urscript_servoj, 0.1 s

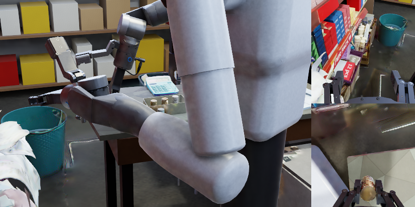R joints 81 16 -108 -69 88 50 0, 496 -11 67, 17 25 -95, 81 -58 -1, 22. L joints 22 8 -3 -120 -8 24 -7, 464 215 178, 94 -16 -29, -16 -99 2, 72. Camera -447 791 569, 63 -68 -37, -73 -68 0
servoj([1.4083, 0.2768, -1.8787, -1.2126, 1.5303, 0.8766, -0.0058]) # right
rq_move(179) # right
servoj([0.3833, 0.1342, -0.0440, -2.0913, -0.1351, 0.4215, -0.1289]) # left
rq_move(0) # left

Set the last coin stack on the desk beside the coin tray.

servoj([1.4718, 0.3897, -1.8492, -1.3669, 1.5680, 0.9222, -0.0501]) # right
rq_move(228) # right
